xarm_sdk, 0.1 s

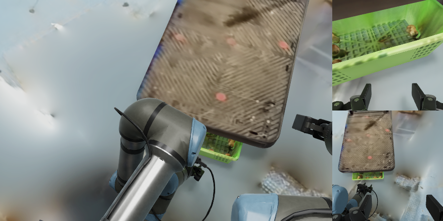R 379 -288 852, 51 1 -86, -1 -100 -1, 88. L 518 -23 78, 63 -17 -76, -29 -96 -2, 68. Camera 2 -98 1484, 44 16 -88, 34 -94 0
right.set_servo_cartesian([378.7, -288.0, 851.7, -179.1, -30.5, -1.0])
right.set_gripper_position(850)
left.set_servo_cartesian([517.5, -22.6, 78.3, -178.3, -40.6, -18.0])
left.set_gripper_position(657)

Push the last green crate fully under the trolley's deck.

left.set_servo_cartesian([525.1, -22.4, 54.3, -179.4, -48.8, -3.3])
left.set_gripper_position(677)
